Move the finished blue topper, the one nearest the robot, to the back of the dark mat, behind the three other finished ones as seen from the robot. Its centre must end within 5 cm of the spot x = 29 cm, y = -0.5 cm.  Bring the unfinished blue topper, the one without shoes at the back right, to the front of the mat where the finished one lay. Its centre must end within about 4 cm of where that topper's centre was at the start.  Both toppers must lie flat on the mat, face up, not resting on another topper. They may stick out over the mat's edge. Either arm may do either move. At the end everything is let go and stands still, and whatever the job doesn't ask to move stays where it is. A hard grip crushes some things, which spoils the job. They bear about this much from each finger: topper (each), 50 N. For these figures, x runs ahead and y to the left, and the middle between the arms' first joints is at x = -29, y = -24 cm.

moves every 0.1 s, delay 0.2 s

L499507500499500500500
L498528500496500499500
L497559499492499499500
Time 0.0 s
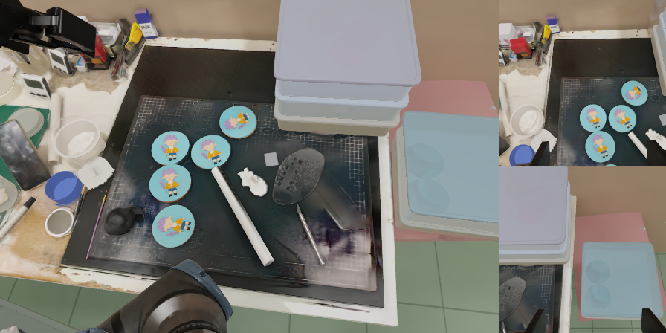C563 R589588319505587549599501488087 L436586336504586550599502488087

L498596495487499499500
L501631487482499499500
L502611488485499499500
L507631476482499500500
L514646462480499501500
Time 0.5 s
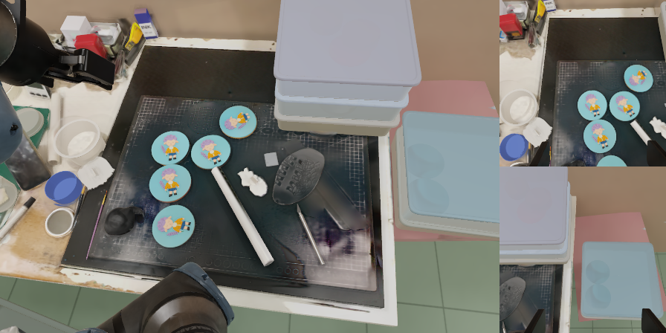C563 R589588319505587549599501488087 L435606335505591542599500488087

L513619466483499501500
L519632451481500502500
L515596461486500501500
L519608446484500502500
L523612434482501503500
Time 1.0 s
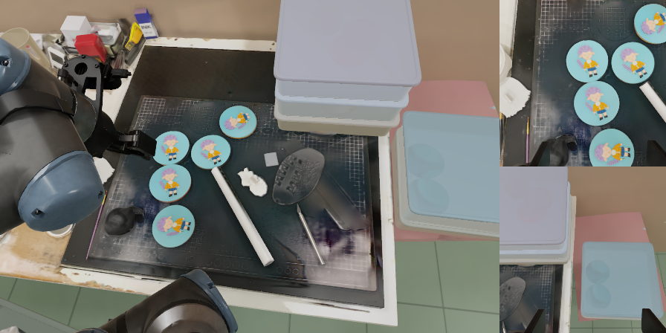C563 R589588319505587549599501488087 L439645326504597524599498490087

L519590444486501503500
L521589437485501503500
L519576439487501503500
L516562448489501503500
L511543462492500502500
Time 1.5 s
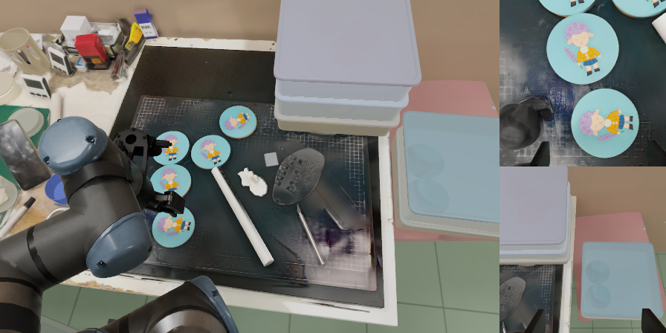C563 R589588319505587549599501488087 L445675309502600508599499489087

L507526476495500501500
L503513487
L502506494
L501503497
hold
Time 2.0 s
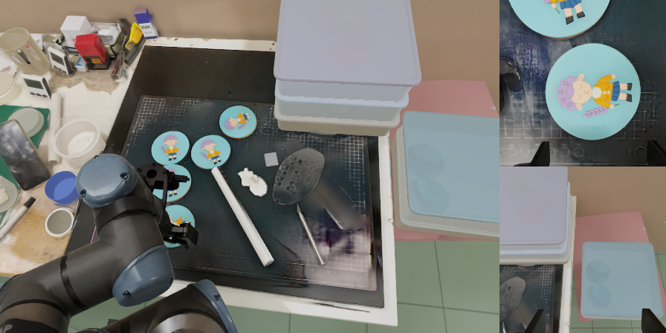C563 R589588319505587549599501488087 L448687299500600500599500489087

hold
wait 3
L499504502
L498509503
L497513504
L496516504
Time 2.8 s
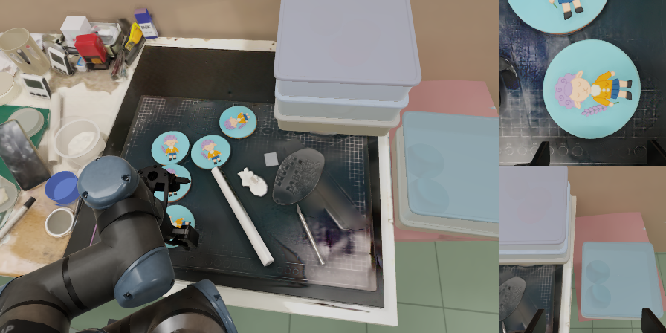C563 R589588319505587549599501488087 L448688298500600500599500489087

L497517503
L498518502
L499515503
L500513504
L500509507
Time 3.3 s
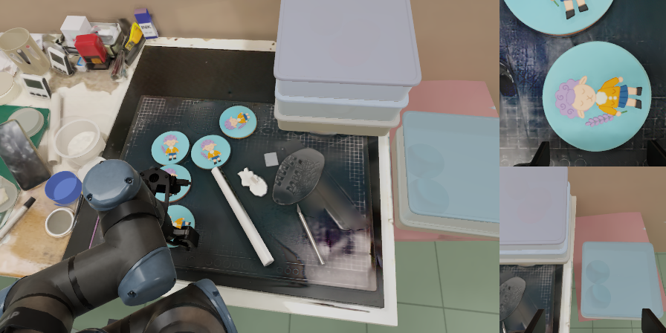C563 R589588319505587549599501488087 L447693299500600500599500489087

L501506510
L501504512
L501502513
L501500511
L501500509
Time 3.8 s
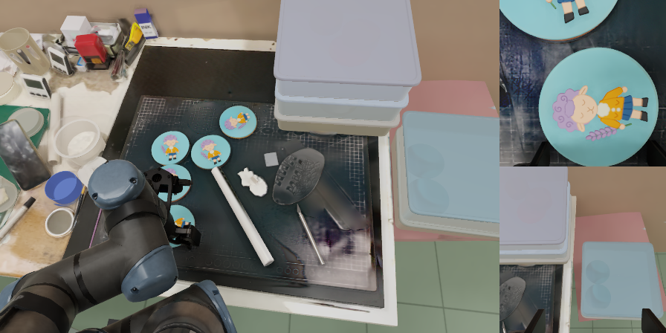C563 R589588319505587549599501488087 L447696301500600500599500489087

L500499506
L500499504
L500499503501500500486
L500499502501500500486
L500499502501500500486
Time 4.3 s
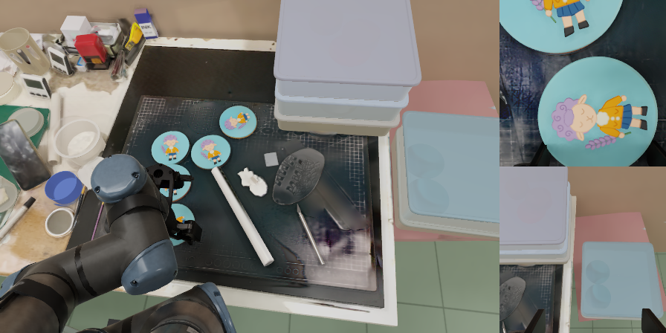C563 R589588319505587549599501488087 L448696303500600500599500489087

hold
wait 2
L500498500
L500495500
L500491500
L500486500
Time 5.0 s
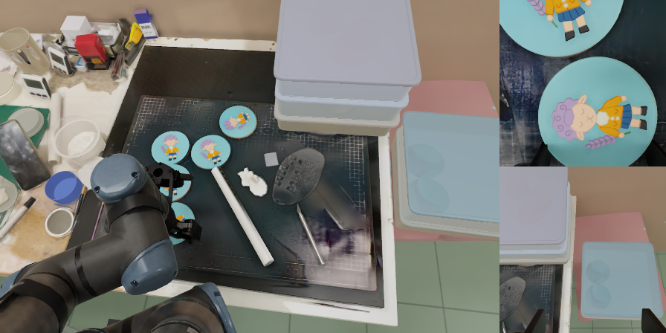C563 R589588319505587549599501488087 L448695304500600501599500489087

L500483501
L500481502
L500481503
L501481504
L501485504
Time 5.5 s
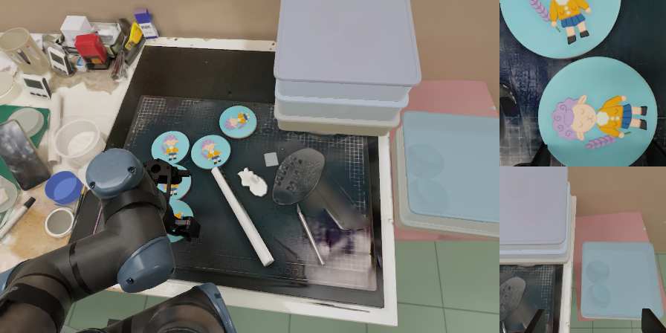C563 R589588319505587549599501488087 L448692304500600501599500489087

L501490503
L500494501
L500497500
hold
hold
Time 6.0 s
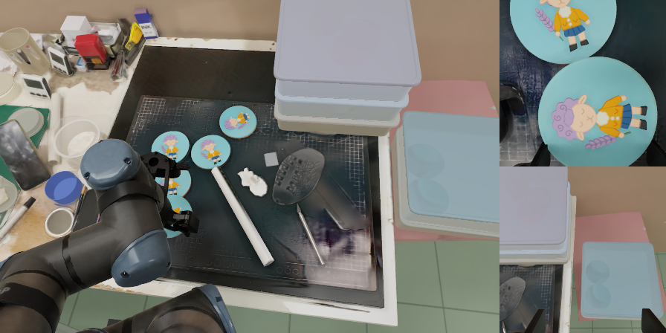C563 R589588319505587549599501488087 L448687305500600501599500489087

hold
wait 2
L499499505
L497493518
L495486538
L493480563
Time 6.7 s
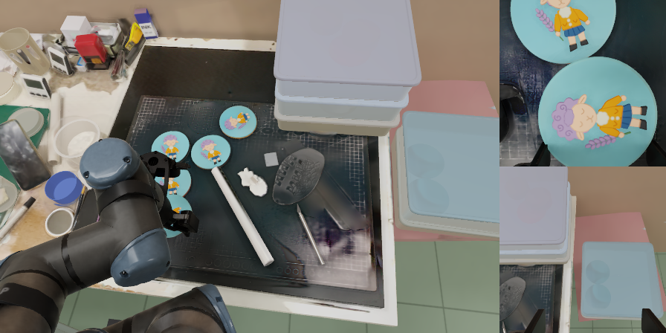C563 R589588319505587549599501488087 L448687305500600500599500489087

L494477588
L496480611
L502487628
L503494603
L509504608
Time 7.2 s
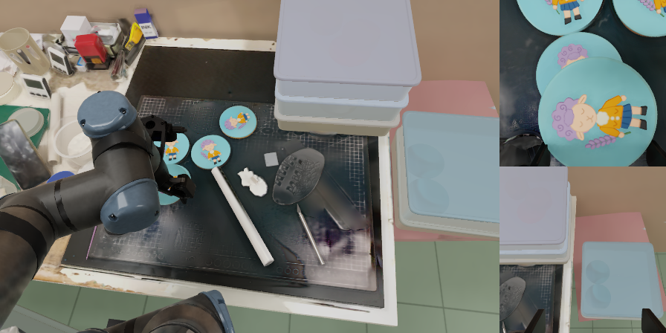C563 R589588319505587549599501488087 L446681325501600500599500489087

L516514610
L522523614
L526529611
L527532597
L523528573
